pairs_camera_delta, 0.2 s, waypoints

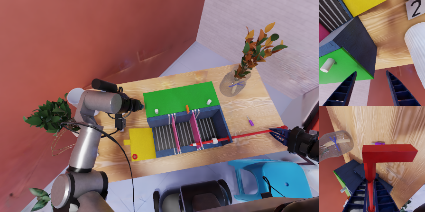R 538 122 729, -38 -28 88, 16 92 36, 12. L -116 -6 764, 28 4 96, -94 -20 28, 61. Camera 895, -5 -37 -93

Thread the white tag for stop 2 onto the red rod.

R: position x=+0 y=+0 z=+0 rotation rx=-0.1 ry=+0.0 rz=+0.0 grip=-12 | L: position x=-83 y=+62 z=+91 rotation rx=-3.5 ry=-10.8 rz=-12.7 grip=+1
